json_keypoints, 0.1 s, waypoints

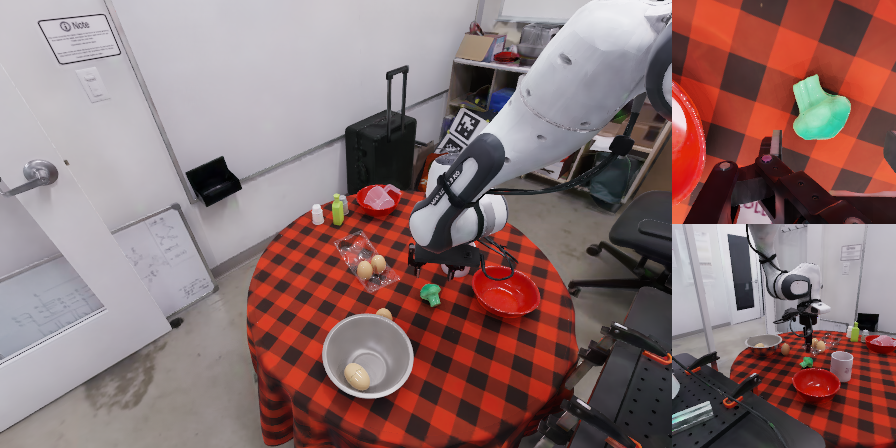R 561 -53 92, 0 0 -100, 83 56 0, 75. Camera 282 508 760, 59 -51 -63, -69 -72 -7
{"arm": {"points": [562.0, -53.5, 212.4, 522.2, -79.8, 92.5, 600.6, -26.6, 92.3]}}

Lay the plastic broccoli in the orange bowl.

{"arm": {"points": [566.4, -55.5, 158.2, 526.1, -82.7, 38.6, 604.3, -29.0, 37.7]}}
